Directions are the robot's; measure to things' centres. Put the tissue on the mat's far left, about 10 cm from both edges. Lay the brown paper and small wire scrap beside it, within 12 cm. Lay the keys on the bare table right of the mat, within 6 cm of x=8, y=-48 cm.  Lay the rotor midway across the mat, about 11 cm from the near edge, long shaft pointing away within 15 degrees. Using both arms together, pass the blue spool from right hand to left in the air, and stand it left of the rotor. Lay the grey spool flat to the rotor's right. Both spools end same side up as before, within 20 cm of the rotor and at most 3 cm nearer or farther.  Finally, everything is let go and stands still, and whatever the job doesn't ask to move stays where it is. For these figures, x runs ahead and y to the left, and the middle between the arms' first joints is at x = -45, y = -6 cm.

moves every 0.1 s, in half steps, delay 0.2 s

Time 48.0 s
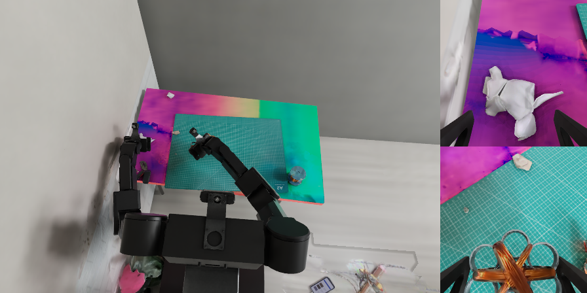C559 R480791422452577543566500575084e561765348 L409793431504571571600500494078e406774320

R566502467500514500500
R545498479502508500500
R547498480502508500500
R557500478502514500500
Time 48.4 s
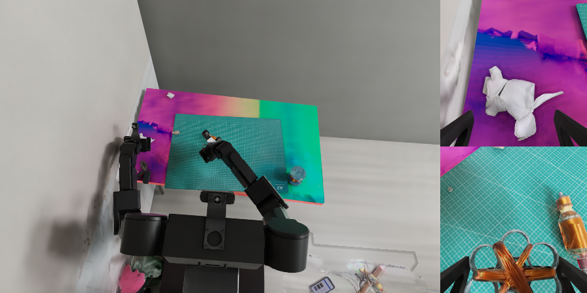C559 R493791417456577547574501568084e569770341 L409793431504571571600500494078e406774320

R574508472502516498500
R554512476500510498500
R551506480500510498500
R557500480500514500500
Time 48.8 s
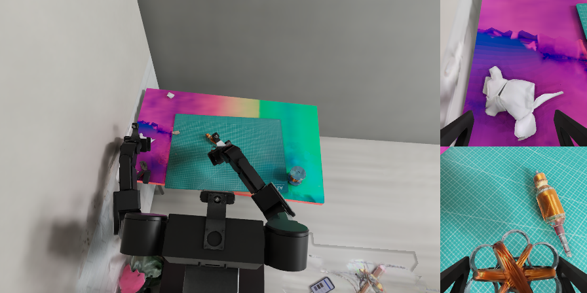C559 R503791414460577551579501561084e576772334 L409793431504571571600500494078e406774320

R572506475500516498500
R557514478500510496500
R551510478500510498500
R557506478500514500500
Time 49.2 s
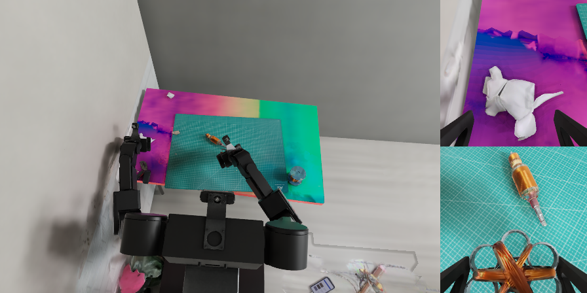C559 R516792410466577554585501553084e583774326 L409793431504571571600500494078e406774320

R574512472500516498500
R557514478500512496500
R551512480500512496500
R555510478500512500500
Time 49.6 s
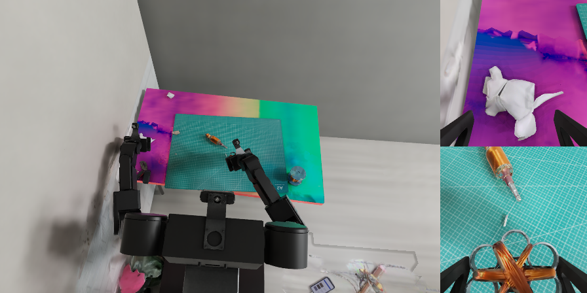C559 R528793406471577557590501545084e589775319 L409793431504571571600500494078e406774320

R574516472500516498500
R555518478498512496500
R537516481500508498500
R535514483500508500500
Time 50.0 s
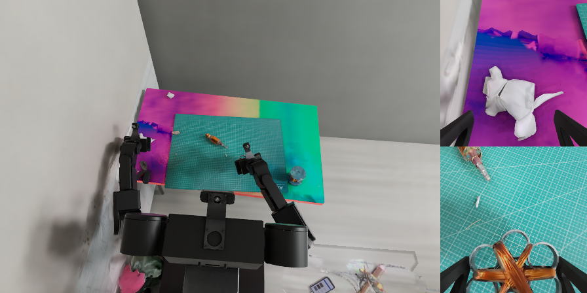C559 R539795402477577559593500536084e594775312 L409793431504571571600500494078e406774320

R547522478498510498500
R539522483498508498500e508504467
R521520488498506500500e498508476
R511522491
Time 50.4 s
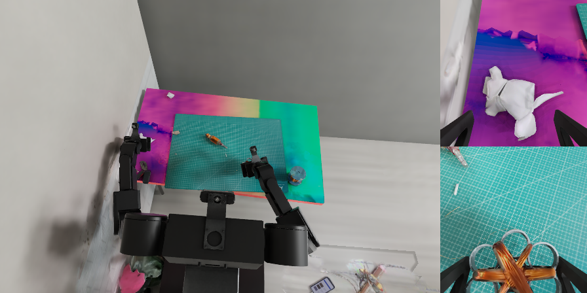C559 R546797400480577561595500531084e596775306 L409793431504571571600500494078e406774320

R505528492498504498500
R507528491
R506528494
R504528494498502500507
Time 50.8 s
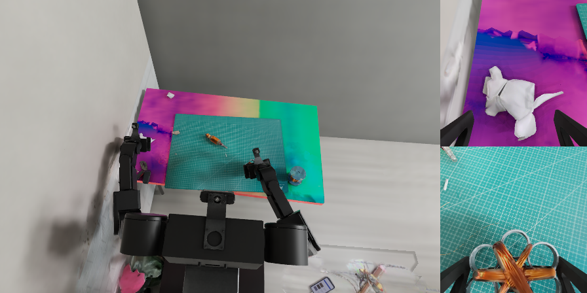C559 R548799399481576562596500529084e597776304 L409793431504571571600500494078e406774320

R504530494
R501532492
R500526494
R498518494496500498516
